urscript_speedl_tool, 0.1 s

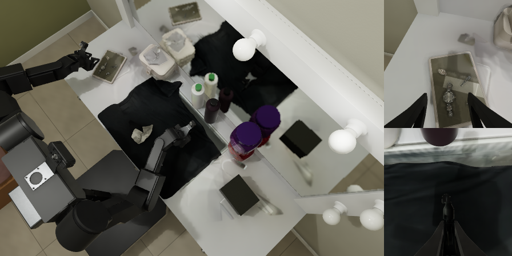R -26 1318 356, 40 88 27, 59 -1 -81, 13. L -522 1235 760, 41 67 62, 83 1 -56, 52. Camera 1367, 0 96 29, 100 0 0

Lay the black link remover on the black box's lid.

speedl(in_tool([0.002, 0.000, 0.005, 0.00, 0.00, 0.00]), a=5) # right
rq_move(255) # right
speedl(in_tool([0.000, 0.000, 0.000, 0.00, 0.00, 0.00]), a=5) # left
rq_move(123) # left
